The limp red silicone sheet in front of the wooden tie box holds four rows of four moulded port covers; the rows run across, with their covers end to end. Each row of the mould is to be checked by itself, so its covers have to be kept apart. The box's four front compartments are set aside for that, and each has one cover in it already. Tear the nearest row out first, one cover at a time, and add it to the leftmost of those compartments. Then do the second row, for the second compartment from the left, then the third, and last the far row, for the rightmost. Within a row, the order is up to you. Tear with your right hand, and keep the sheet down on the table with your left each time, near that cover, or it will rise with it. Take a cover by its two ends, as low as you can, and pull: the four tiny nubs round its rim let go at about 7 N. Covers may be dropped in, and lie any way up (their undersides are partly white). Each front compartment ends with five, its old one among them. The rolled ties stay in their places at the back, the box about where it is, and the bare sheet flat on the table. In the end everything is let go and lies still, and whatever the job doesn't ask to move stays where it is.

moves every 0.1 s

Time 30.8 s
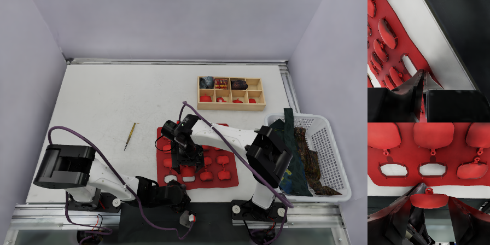C560 R508720324501600499600499506053 L505734312566572523449565444000

L476523497498500512500
L476523497498500512500
L476524497498500512500
L476523497498500512500
R501500506501500500490 L476524497498500512500
R503499512502500500490 L476523497498500512500
R506496526504501500490 L483516498498500512500
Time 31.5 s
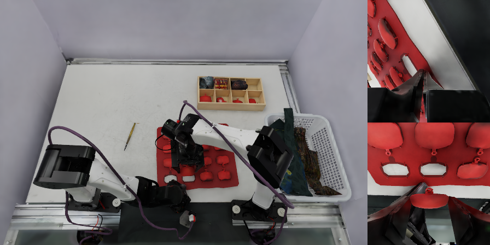C560 R508719325499600500600501506053 L505734312566572523449565444000

R510494538506501500490 L491509499498500512500
R511495539507500499490 L495505499498500512500
R514497541507499497490 L496494499498500510500
R515500542507498496490 L498482497498500507500
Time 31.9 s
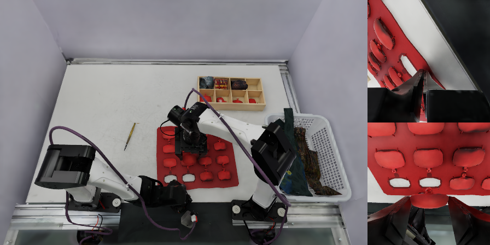C560 R510715337496600506600504502053 L505734312559577523443560444000

R515501545507498496490 L499472498498500504500
R516504548508498496490 L503471498
R517506548507498495490 L511470500499500496500
R516506547507498495490 L517471501500499492500
